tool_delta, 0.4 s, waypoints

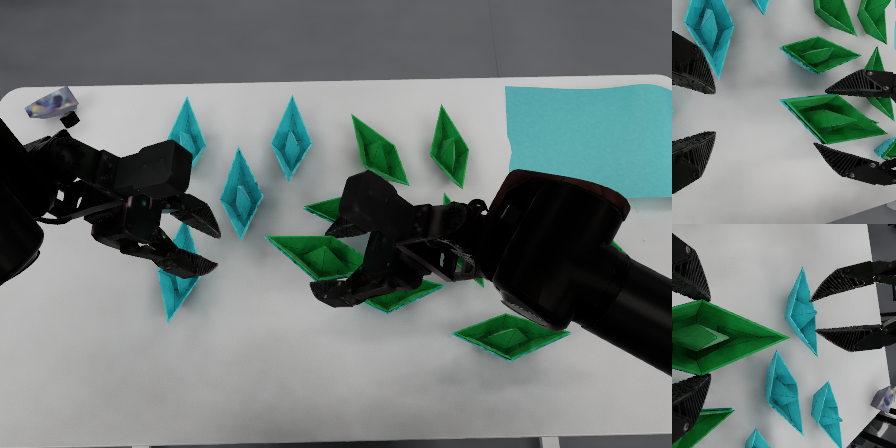R -25 743 286, -67 72 19, 28 0 96, 67. L -166 725 295, 51 86 0, -2 1 -100, 37. Camera 857, 0 91 42, 100 0 0

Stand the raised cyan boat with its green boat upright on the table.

R417545420487498513497 L480521491531519455501
